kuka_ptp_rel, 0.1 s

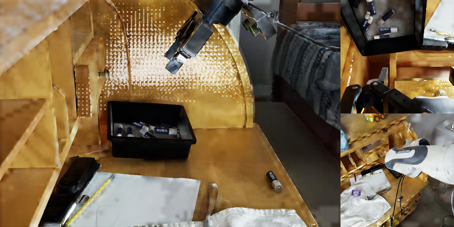R joints -74 33 56 -125 4 173 -50, 653 -181 193, 58 20 -79, -31 95 1, 82. Camera 440 544 396, 26 -89 -37, -96 -28 0

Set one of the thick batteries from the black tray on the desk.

PTP_REL {A1 1.04, A2 -0.21, A3 -1.10, A4 0.40, A5 -0.24, A6 -0.55, A7 0.36}
GRIP(81.0)
